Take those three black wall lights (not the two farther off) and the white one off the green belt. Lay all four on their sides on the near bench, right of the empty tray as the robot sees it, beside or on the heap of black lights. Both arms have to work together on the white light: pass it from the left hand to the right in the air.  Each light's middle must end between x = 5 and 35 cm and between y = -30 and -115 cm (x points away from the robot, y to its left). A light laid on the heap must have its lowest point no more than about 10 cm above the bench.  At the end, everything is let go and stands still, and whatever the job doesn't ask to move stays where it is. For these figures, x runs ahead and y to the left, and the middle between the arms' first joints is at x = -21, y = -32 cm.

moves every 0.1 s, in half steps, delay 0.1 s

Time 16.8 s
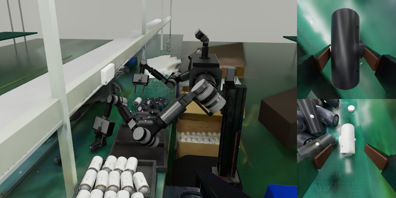C521 R478691808486581443403500523065e555681846 L423707603473591469424500566054e491667564

L503440508
L501466506
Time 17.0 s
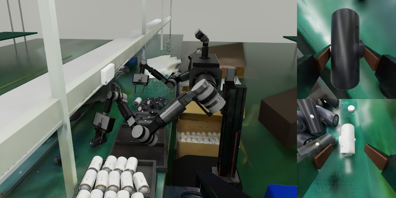C521 R478691808486581443403500523065e555681846 L423699604473591469424500566054e489664565

L498490502
hold
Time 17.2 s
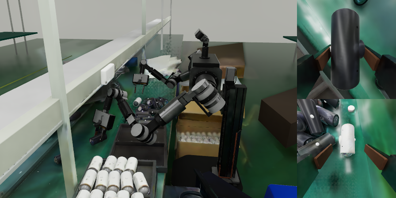C521 R478691808486581443403500523065e555681846 L423698604473591469425500566054e489663565

hold
L515496518500512500490
L528494539500526500490
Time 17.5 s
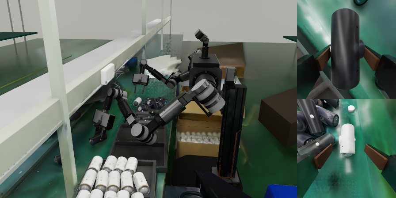C521 R478691808486581443403500523065e555681846 L424697605473591470426500567054e489663565

L550492568502546500490
L569488589502562498490
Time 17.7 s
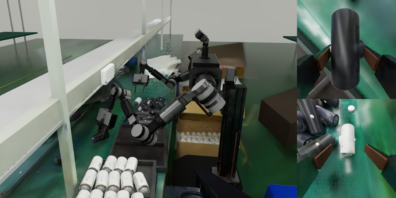C521 R478691808486581443403500523065e555681846 L428697611469591474436500576054e489665565

L576490598502566498490e517532522
L577490602502566500490e519536534
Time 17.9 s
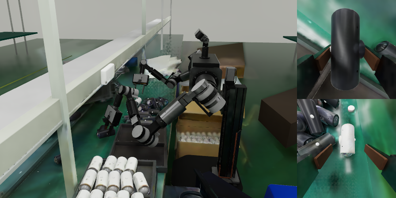C521 R478691808486581443403500523065e555681846 L437695623463592485462500593054e491668567

L579490606502568500490
L577490602500568498490
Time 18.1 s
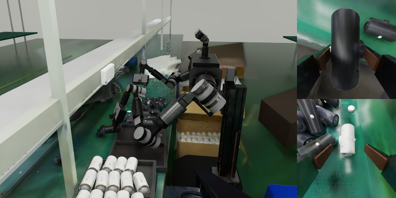C521 R478691808486581443403500523065e555681846 L446694635461592496488499599054e492670570

L577490602500568498490e517526550
L575490605502568500490e525534561
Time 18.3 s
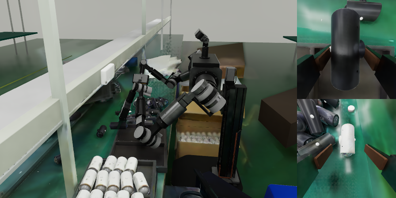C521 R478691808486581443403500523065e555681846 L452693643461592503508500600054e493671573

L578494608502568498490
L577492606500568498490
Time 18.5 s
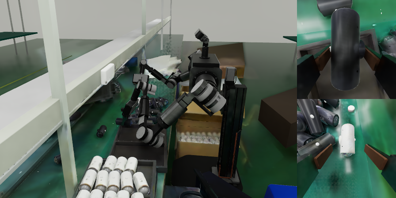C521 R478691808486581443403500523065e555681846 L461692655464592514534499594054e495674579

L576492607500566500490e520516570
L577492606500568500490e529522581
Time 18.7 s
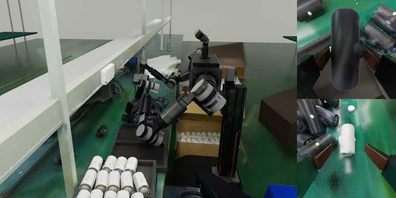C521 R478691808486581443403500523065e555681846 L471691670470592524563500578054e496674587

L582492610500568498490
L577492606500568500490
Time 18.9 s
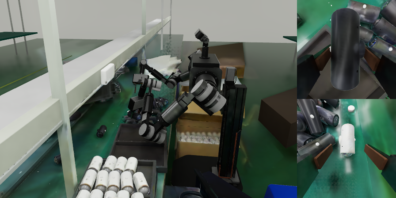C521 R478691808486581443403500523065e555681846 L480690682479593531581499558054e497674594

L573496603500566502490e516492570
L575500603500566502490e525496579
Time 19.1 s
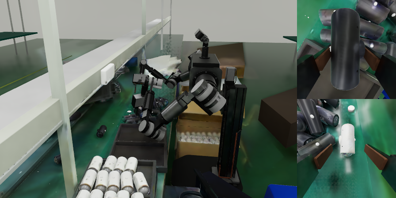C521 R478691808486581443403500523065e555681846 L488690693487593535594500535054e499673601

L559516579500550500490
L540530553500534500490
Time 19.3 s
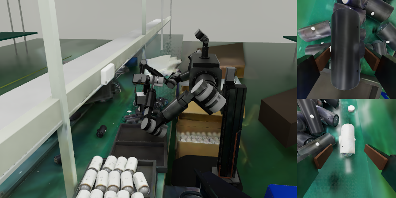C521 R478691808486581443403500523065e555681846 L494691700493592537598500519054e500673606

L520534526500516500490
L505532505e527530508
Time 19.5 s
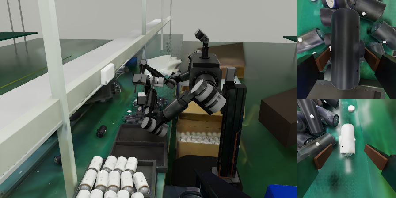C521 R478691808486581443403500523065e555681846 L497694705497592538600500509054e502674609

L500518500500500500514e528528510
L504504501500500498513
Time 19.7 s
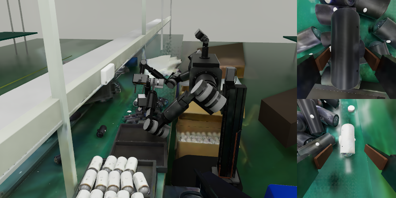C521 R478691808486581443403500523065e555681846 L497697705496592538600500508057e504676609

L500500500500500500505
hold
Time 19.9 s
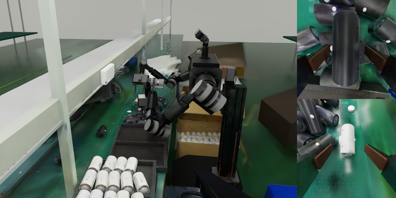C521 R478691808486581443403500523065e555681846 L497697705497592538600500508067e505677610

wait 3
L499478496
L499454492
